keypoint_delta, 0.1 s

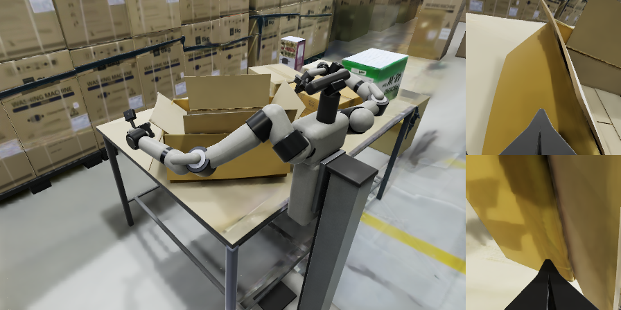R 309 610 1439, -55 83 3, -81 -54 23, 0. L -370 648 1149, 12 26 96, 91 -42 0, 0. Camera 910, 0 56 83, 100 0 0

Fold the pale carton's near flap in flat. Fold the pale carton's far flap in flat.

R492499503496499498497498499 L503494529497504499497504499
